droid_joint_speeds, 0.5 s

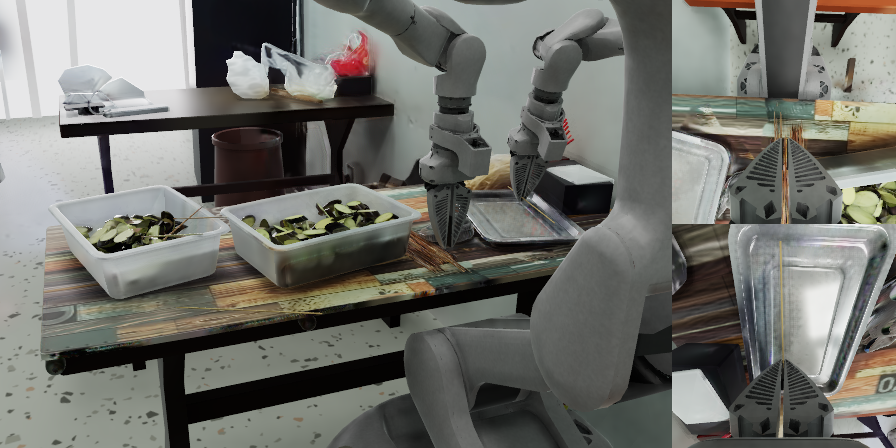R joints -26 -36 -55 -60 -64 58 59, 653 -277 47, 29 -5 -96, 19 98 1, 1. L joints -6 19 114 -83 8 -23 -63, 469 10 52, 0 0 -100, -3 100 0, 7. Camera -570 611 534, 88 -32 -36, -35 -94 0

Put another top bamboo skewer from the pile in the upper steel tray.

[-0.02, -0.01, -0.02, 0.02, -0.07, -0.02, -0.10, 0.89, -0.08, -0.03, 0.11, -0.01, -0.06, 0.01, 0.08, 0.94]
